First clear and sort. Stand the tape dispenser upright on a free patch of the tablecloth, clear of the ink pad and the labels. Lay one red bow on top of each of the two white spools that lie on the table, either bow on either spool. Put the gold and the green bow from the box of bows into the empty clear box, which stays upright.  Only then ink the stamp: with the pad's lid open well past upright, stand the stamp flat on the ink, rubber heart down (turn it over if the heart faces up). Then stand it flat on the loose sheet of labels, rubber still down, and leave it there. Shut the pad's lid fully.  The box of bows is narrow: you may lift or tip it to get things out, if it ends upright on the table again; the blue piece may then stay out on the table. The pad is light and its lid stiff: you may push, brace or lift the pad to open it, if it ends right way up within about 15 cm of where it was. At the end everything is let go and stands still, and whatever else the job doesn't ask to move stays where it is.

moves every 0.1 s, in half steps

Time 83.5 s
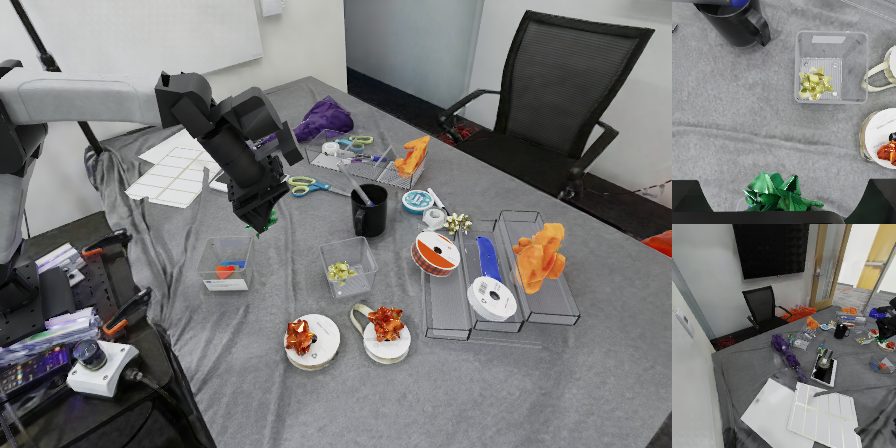C542 R456615383535593511525502403042

R498512502
R498512502
R498510502
R498510502
R498510502
R500508500
R502506502
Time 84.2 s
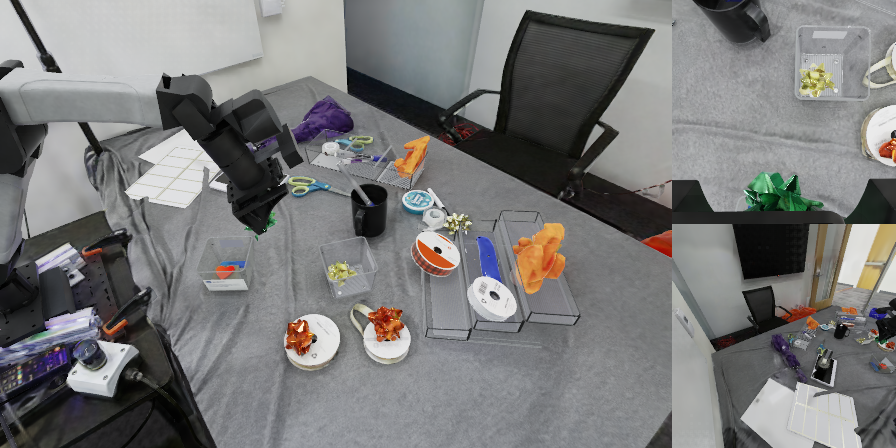C542 R455616383534593511525502403042

R502504502
R502502502
R502502500
R504502502
R504502502
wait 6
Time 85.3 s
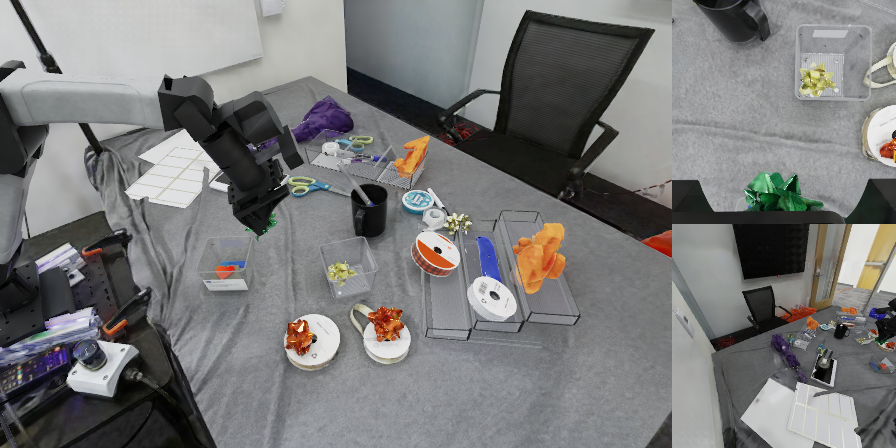C542 R456617383534594511525502403042

hold
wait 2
R532498495502500486500
R562500491504502474500
R574500489507502470500
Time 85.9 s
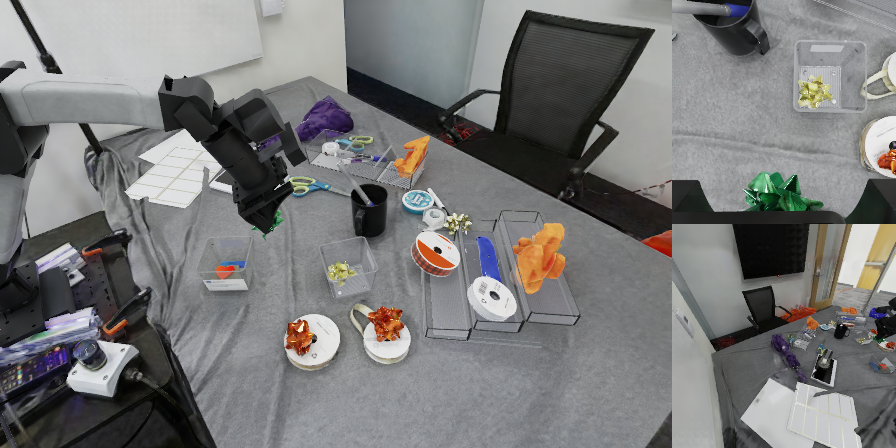C542 R460616383540591512525501403042

R584506483507502466500
R590512480507502464500
R580514483507502468500
R586512487509500464500
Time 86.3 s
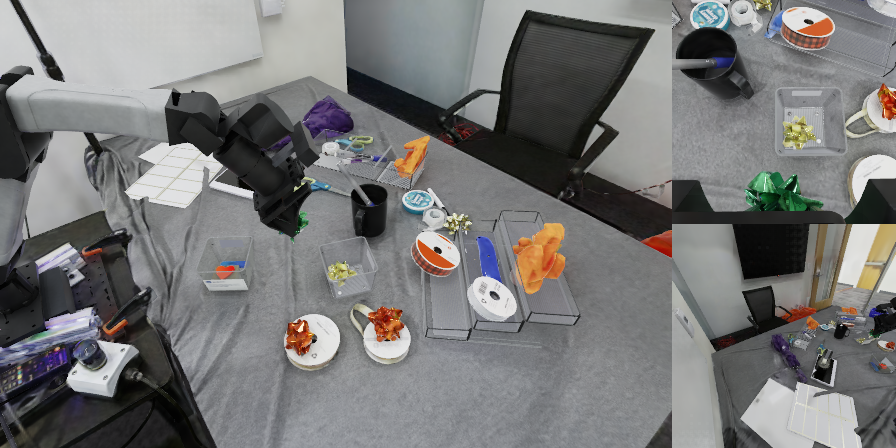C542 R473617381555582512522500402042

R592508488509500462500
R584506489509498464500
R590504486509498466500
R590504486507498470500
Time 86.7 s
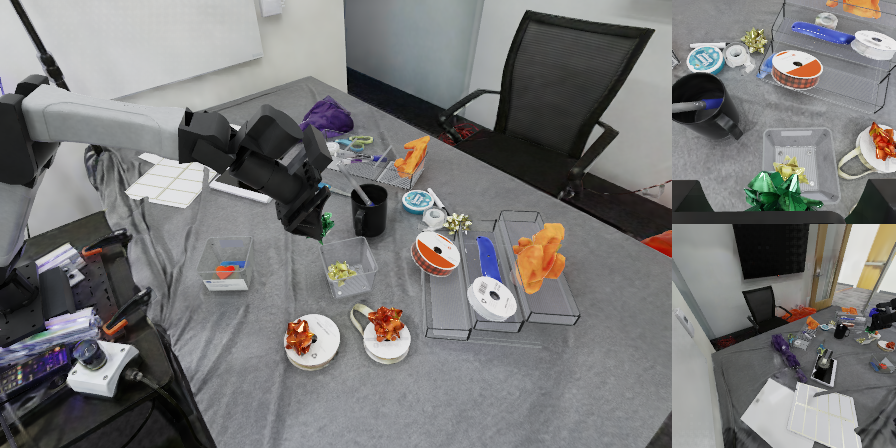C542 R485619379568572515521500402042

R572502489504498476500
R574492489502498482500
R574480489502496488500
R568498489502496492500
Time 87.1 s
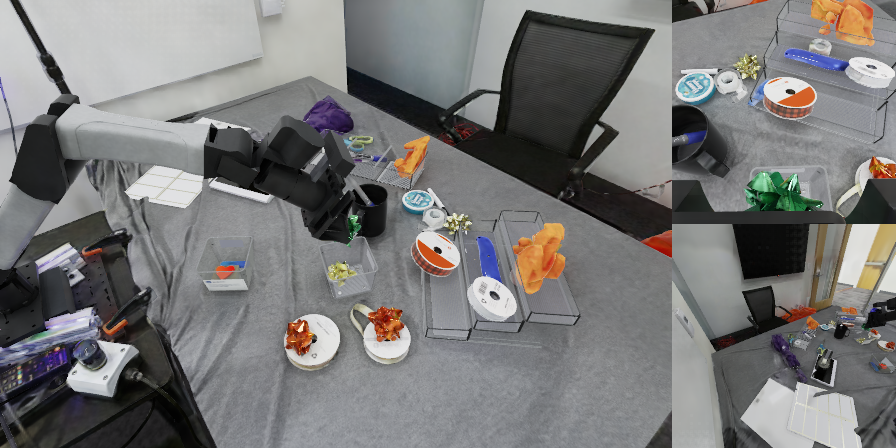C542 R499619379575564516521500402042

R540534487500496502500
R500578486498498514500
R486596490498496518500
R482588494498496516500
